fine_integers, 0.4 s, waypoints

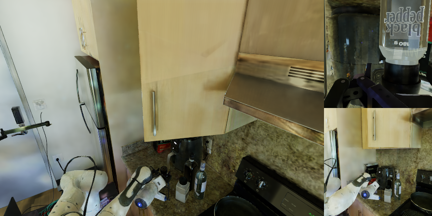R 505 -15 143, 75 62 -24, -64 77 0, 81. Camera 78 -812 1056, 41 81 -42, 89 -46 0
50501,-1450,14267,-6194,17275,4872,8109

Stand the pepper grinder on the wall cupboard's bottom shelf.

50400,-1459,14247,-6154,17292,4898,4143
